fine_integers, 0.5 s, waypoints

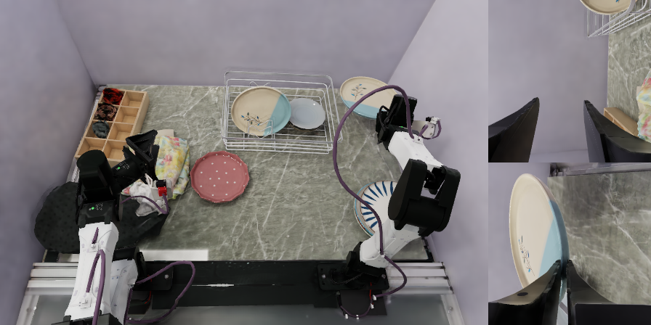R 467 -451 163, 67 -49 -56, -67 -8 -74, 9. L 282 240 277, 70 -70 -12, -17 0 -99, 50. Camera -187 50 964, 51 -4 -86, -1 -100 4
46717,-45133,16318,-16863,19726,-13506,855,28204,24034,27729,-9025,18660,-17362,4993

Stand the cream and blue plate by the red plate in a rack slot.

43148,-39883,23805,-22146,15908,-11798,0,28218,24047,27722,-9030,18659,-17364,4976
